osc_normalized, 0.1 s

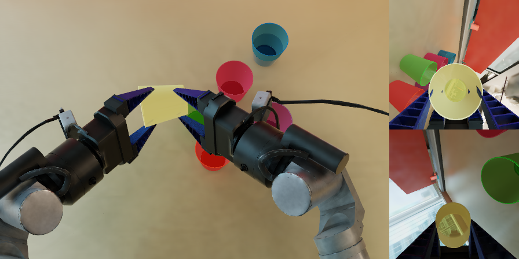R 490 -21 172, 68 62 -39, -47 -4 -88, 59. L 491 33 169, 68 -65 -33, 47 4 88, 73. Camera 182 -23 1032, 29 -2 -96, -7 -100 0

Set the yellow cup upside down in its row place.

[0.000, 0.000, 0.000, 0.000, 0.000, 0.000, 0.67, 0.000, 0.003, -0.001, 0.000, 0.000, 0.000, 0.39]
